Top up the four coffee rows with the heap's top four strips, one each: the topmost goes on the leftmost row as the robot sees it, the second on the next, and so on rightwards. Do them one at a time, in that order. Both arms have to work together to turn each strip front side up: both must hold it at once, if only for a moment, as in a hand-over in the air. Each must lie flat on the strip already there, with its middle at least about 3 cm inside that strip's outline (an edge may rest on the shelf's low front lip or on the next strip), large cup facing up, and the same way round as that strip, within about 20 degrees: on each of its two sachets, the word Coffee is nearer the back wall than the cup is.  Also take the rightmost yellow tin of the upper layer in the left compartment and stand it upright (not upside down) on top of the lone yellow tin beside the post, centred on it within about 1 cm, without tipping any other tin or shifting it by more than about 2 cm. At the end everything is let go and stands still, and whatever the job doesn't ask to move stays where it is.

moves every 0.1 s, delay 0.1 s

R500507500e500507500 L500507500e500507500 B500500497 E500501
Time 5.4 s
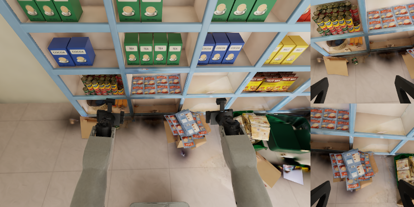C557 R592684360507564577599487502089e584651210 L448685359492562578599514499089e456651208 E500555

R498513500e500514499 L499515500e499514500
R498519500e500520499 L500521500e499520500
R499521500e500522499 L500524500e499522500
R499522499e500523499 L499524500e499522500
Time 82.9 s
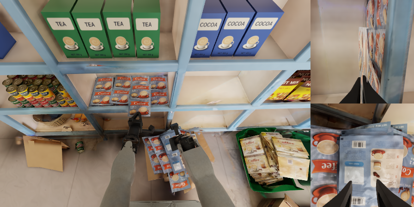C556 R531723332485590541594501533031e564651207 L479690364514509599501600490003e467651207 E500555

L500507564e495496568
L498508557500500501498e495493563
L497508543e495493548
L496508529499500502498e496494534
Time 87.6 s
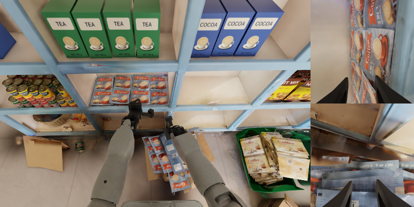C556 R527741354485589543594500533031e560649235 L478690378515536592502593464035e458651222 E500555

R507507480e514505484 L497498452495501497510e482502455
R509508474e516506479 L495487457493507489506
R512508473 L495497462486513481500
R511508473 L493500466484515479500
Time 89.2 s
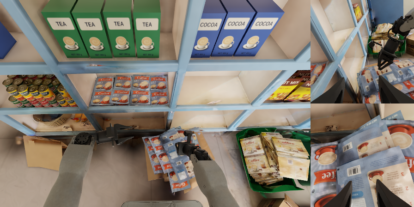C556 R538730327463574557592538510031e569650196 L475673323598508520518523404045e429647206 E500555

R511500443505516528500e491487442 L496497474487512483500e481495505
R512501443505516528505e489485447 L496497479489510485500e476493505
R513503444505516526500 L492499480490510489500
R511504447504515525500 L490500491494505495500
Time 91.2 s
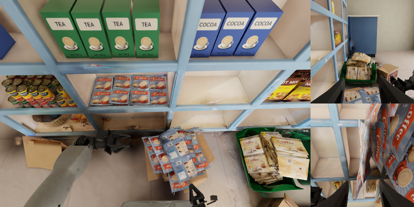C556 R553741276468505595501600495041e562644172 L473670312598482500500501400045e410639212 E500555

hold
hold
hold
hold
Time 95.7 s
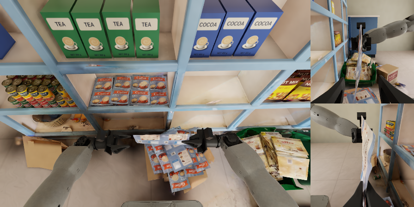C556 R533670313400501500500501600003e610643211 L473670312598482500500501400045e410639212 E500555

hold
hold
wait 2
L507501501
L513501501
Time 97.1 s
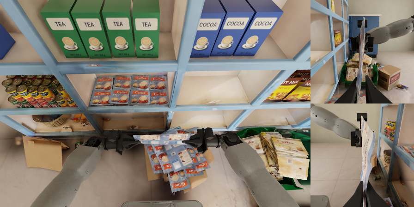C556 R533670313400501499499500600003e610643211 L485670312598483502502500400006e411639212 E500555

L502501499
L502501500
L502501500
L502501500
L501502499
R499501500500500500533 L501502499
R499501500500500500533
R499501499500499500525
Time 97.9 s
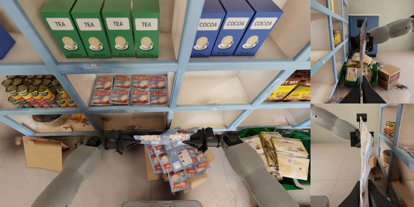C556 R533670313400500500500500600020e610643211 L486670312599483501501500400003e411639213 E500555

R500502499500499500506 L498499502
R500502500 L498499502
L498500501
hold
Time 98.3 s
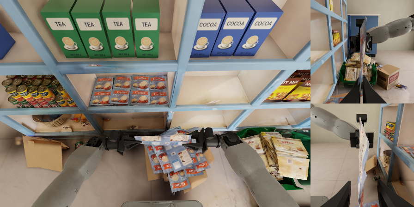C556 R533670313400500499499500600035e611643211 L486670312599483501501500400003e412640213 E500555

R508501500
R516501500
R525502500 L501501501506494501498
R533503501 L502501501512488503498
R537504498500502498500 L504501499517482503498
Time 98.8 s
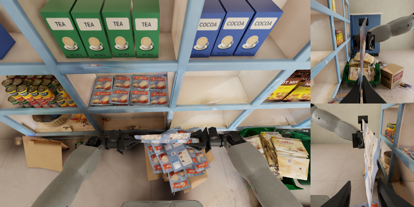C556 R538668313400499499499500600035e613642210 L486669314599485505506507400003e412640211 E500555

R538505491499503497500 L506505495519480503498
R537507485498508495500 L508506492520480504498
R526506485498508495500 L509503492511489502498
R524505482498510494500 L509501494511488501498
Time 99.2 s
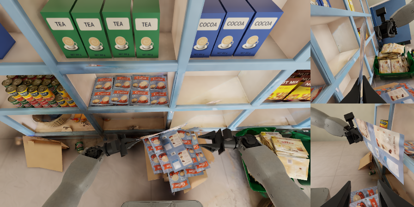C556 R553669312400503507507500600035e620638205 L487670314595487528531532411003e416641199 E500555

R519506485498508495500 L506501498509492502498e526509481
R525504483499510495500 L505499501511487505498e538511473
R530506481498512493500 L511503499515482509498
R530505479498512493500 L513501498518479511498
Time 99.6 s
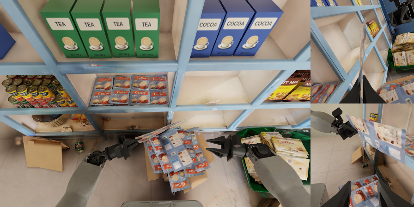C556 R562669308403510521521500598035e625633193 L487671316590490541541549423003e427644190 E500555

R526507477497510494500 L515505495518478511498e574507460
R514506486498506497500 L515505499520476514498e580504464
R503504492 L514503502522473515498e583500468
R499503498e504498500 L514504504520472519498e579496470
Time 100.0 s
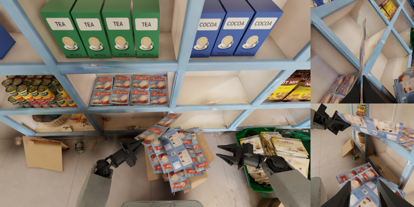C556 R571670302407517532533500595035e628628181 L490673315579493560548569445003e447646179 E500555

L516504505518471523498e570492470
R502501501 L516506508517469527498e558490472
L516506510517468529498e546490476
L518507515516468531498e537493485
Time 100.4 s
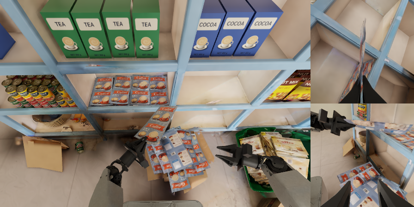C556 R570671301407518532532500595035e629627181 L493675319561497579542586470003e464645173 E500555

L521507520515469531498e531497496
Re501501500 L516501515511480520498e512501501
Re501501500 L509497509507491509498e494503504
Re501501500 L501497503503498502498e480504504
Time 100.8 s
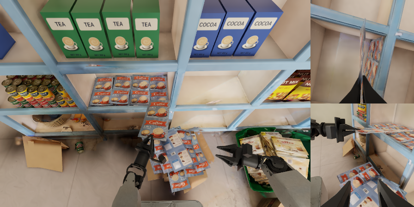C556 R571671302407517532532500595035e629627181 L500678324535501594521597491003e472643170 E500555

L502507522500493509498
Re500501500 L506507520500494509498e495508518
Re500501500 L511499513501498502498e489507514
Re500501500 L506493503e479504506
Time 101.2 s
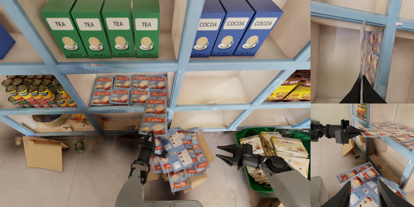C556 R571671302407518532532500595035e629627181 L501680329528504596514599492003e468645175 E500555

L503506521500493509498
Re500501500 L504507520500493509498e498508520
Re500501500 L511498513e491506516
L514496526503497505498
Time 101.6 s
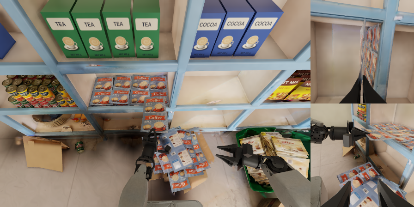C556 R571671302407518532532500595035e629627181 L503682334522507597509599491003e465647181 E500555

Re500501500 L499504524501495507498e496507525
Re500501500 L500501515501498503498e488506518
L510497525502496505498
L507509545501496506498
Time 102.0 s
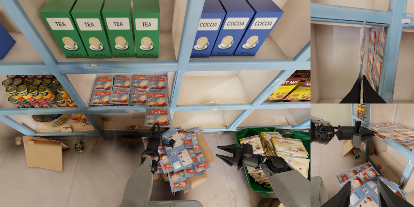C556 R571671302407518532532500595035e629627181 L505682341517507598504600492003e464649190 E500555

L509513559500498502498
L511502565
L507500566502500500498e506502567
L506506563e504498567
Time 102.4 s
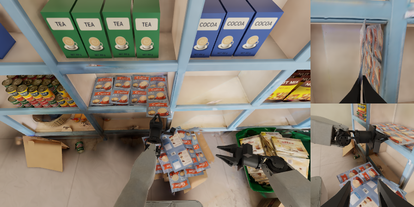C556 R571671302407518532532500595035e629627181 L507689361513509599501600490003e468651208 E500555

L506508564e507494569
L503510559e508491564
L502509554500500501498e509489561
L505505541e507490547
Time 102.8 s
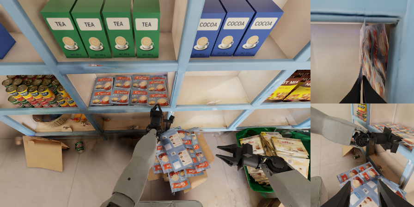C556 R571671302407518532532500595035e629627181 L506694381513511599500599489003e470649229 E500555

L507502528500501500498
L505503519
L503508515499501500498
L503507508
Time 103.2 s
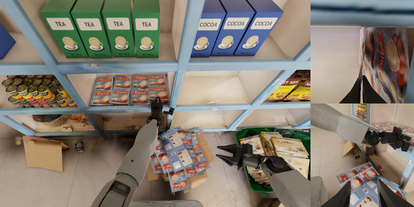C556 R571671302407518532532500595035e629627181 L508695393513511598500599488003e472646243 E500555

L502501503
L502502499
L502502499
L502502499
L503502499
L502502499
L502501499
L502501499
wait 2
L504502500499500500509
L506502500
L505504500492500499514
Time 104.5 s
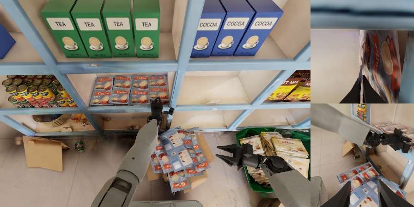C556 R571671302407518532532500595035e629627181 L508697393513513598500599487003e473645245 E500555

L503504499485500499510
L502500500484500499516e485503499
L498497501486500500511e483502503
L492499496491500502509
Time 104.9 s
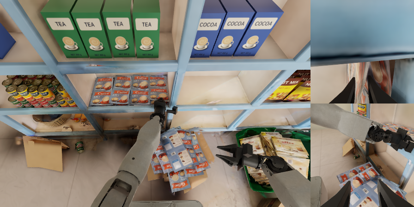C556 R571671302407518532532500595035e629627181 L513699392516533593502594466020e472645244 E500555

L487496494497498501500
L493499487
L496505481
L498505473e484508478
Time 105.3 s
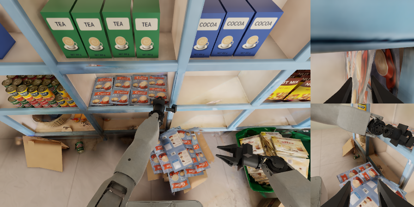C556 R571671302407518532532500595035e629627181 L511696390515538591502592462025e468646241 E500555

L496500470e481509475
L492493464500499501514
L491490458500498501514
L495491458500499501515
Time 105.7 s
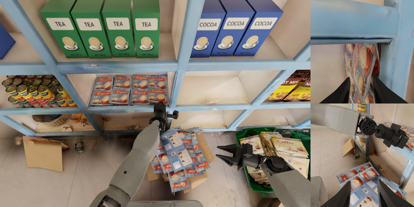C556 R571671302407518532532500595035e629627181 L512693378515538591502592461034e463649231 E500555

L498494461500500501509
L496498478500500501505
L494501493
L494502501
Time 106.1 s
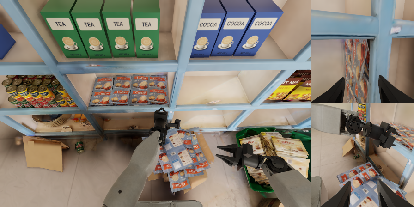C556 R571671302407518532532500595035e629627181 L513691365516539591502592461045e459651219 E500555

L495499503
L496500502
L496502501
L498501500
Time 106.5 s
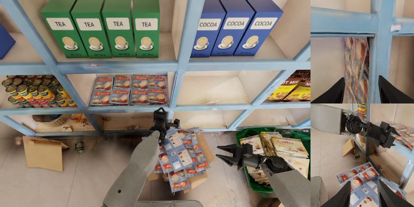C556 R571671302407518532532500595035e629627181 L512691365515539591502592461045e458651219 E500555

hold
hold
L500502500
hold
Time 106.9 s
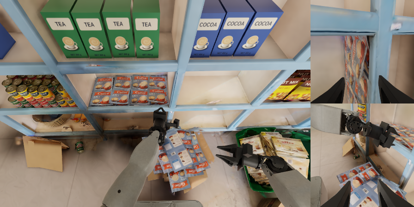C556 R571671302407518532532500595035e629627181 L512691365515539591502592461045e458651219 E500555

hold
hold
hold
hold
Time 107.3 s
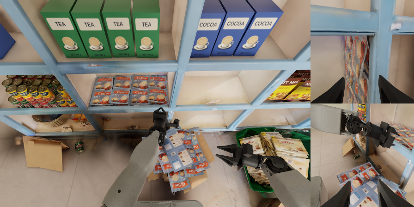C556 R571671302407518532532500595035e629627181 L512691365515539591502592461045e458651219 E500555

hold
hold
hold
hold
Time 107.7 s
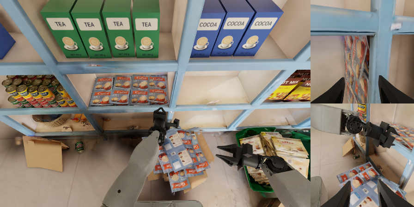C556 R571671302407518532532500595035e629627181 L512691366515539591502592461045e458651219 E500555

hold
hold
hold
hold
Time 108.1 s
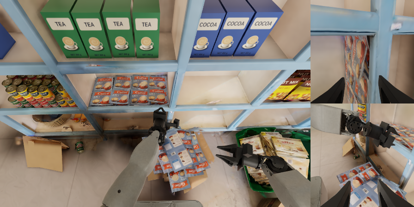C556 R571671302407518532532500595035e629627181 L512691366515539591502592461045e458651219 E500555

done
